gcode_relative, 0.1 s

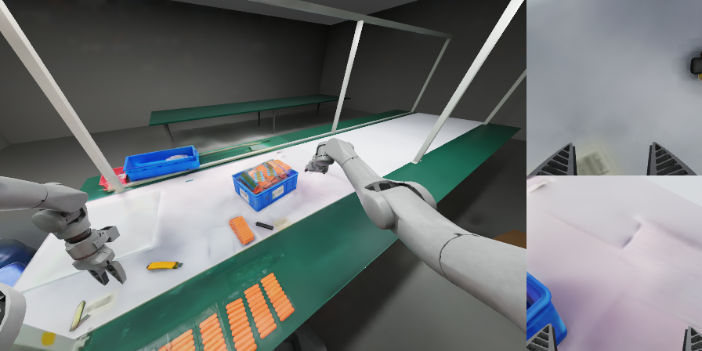R 847 -267 223, 69 -16 -71, -23 -97 1, 99. L 304 632 59, -15 -2 -99, 8 -100 1, 57. Base. Camera 54 24 733, 83 3 -56, 2 -100 -2

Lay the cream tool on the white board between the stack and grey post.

T1 G91 G1 X0.0 Y0.0 Z0.0 A0.0 B0.0 C0.0 S100.4
T2 G91 G1 X-15.0 Y14.0 Z0.1 A0.5 B-0.7 C5.8 S58.4
